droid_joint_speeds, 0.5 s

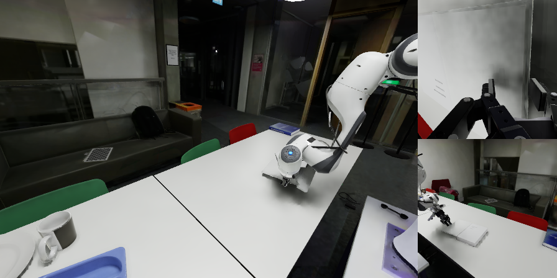R joints -11 26 14 -136 -84 133 71, 478 -87 45, 16 -66 -74, -6 74 -67, 43. Camera 225 757 589, 66 -64 -39, -68 -73 4

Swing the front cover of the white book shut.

[-0.47, -0.54, -0.09, -0.23, 1.16, 0.77, -1.42, 0.61]
